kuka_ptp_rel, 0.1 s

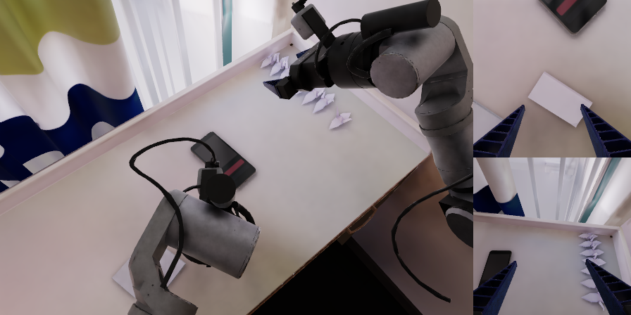R joints -27 -12 -9 -114 -14 80 -93, 534 -237 188, 80 10 -60, 13 -99 2, 103. L joints -46 35 -49 -102 42 80 65, 386 55 41, 26 -22 -94, -62 -79 1, 81. Camera 197 157 713, 39 -31 -87, -62 -78 0

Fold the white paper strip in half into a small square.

L: PTP_REL {A1 -0.64, A2 0.43, A3 -0.37, A4 1.45, A5 1.93, A6 -1.45, A7 4.75}
L: GRIP(86.0)
